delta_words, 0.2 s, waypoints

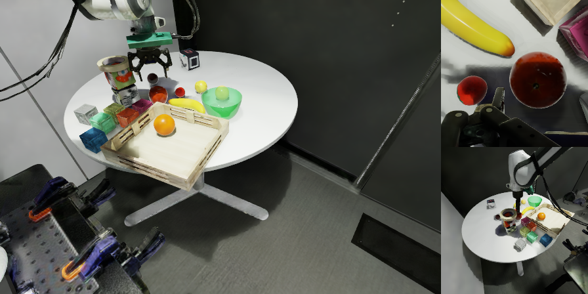R -256 377 787, -1 100 -2, -94 -1 -33, 88. Camera 490, -1 68 73, 100 1 0

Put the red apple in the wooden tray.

R right 1 down 37 away 7 tipaway 1 cw 1
